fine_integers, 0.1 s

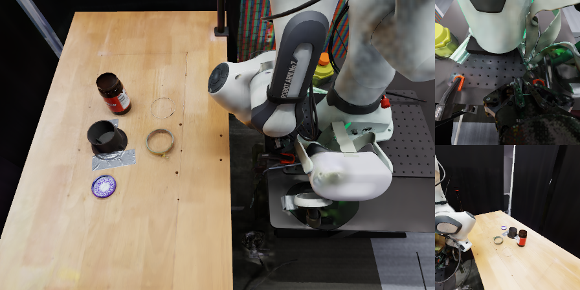R 134 70 17, -62 -5 -78, -9 100 1, 9. Camera 315 471 743, 4 -45 -89, -100 -7 -1
13436,7022,1721,1147,-24660,289,922

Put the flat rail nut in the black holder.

14524,7015,4072,1071,-24659,319,0
